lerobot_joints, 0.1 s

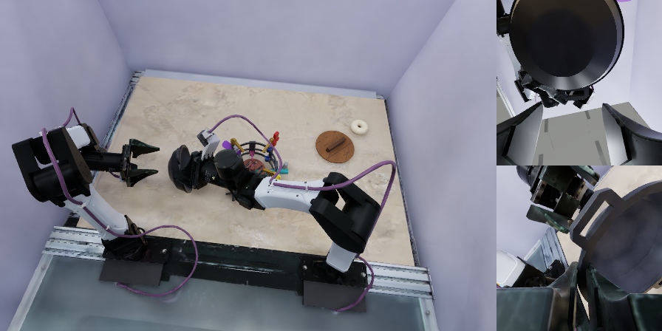R joints 63 102 57 35 -10 40, 195 183 183, 30 94 -19, 66 -35 -67, 9. L joints 32 103 57 -92 62 -32, 229 265 180, 18 -93 -31, 98 16 12, 66. Camera -118 -37 864, 47 3 -88, 10 -99 2
{"right_j1.pos": 62.8, "right_j2.pos": 102.3, "right_j3.pos": 57.2, "right_j4.pos": 34.5, "right_j5.pos": -9.5, "right_j6.pos": 40.4, "right_grip.pos": 10, "left_j1.pos": 31.9, "left_j2.pos": 102.5, "left_j3.pos": 57.3, "left_j4.pos": -92.2, "left_j5.pos": 61.7, "left_j6.pos": -31.7, "left_grip.pos": 76}

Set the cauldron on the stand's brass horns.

{"right_j1.pos": 62.1, "right_j2.pos": 95.8, "right_j3.pos": 63.1, "right_j4.pos": 14.4, "right_j5.pos": -9.3, "right_j6.pos": 36.5, "right_grip.pos": 0, "left_j1.pos": 33.4, "left_j2.pos": 101.1, "left_j3.pos": 62.5, "left_j4.pos": -95.9, "left_j5.pos": 55.7, "left_j6.pos": -18.1, "left_grip.pos": 76}
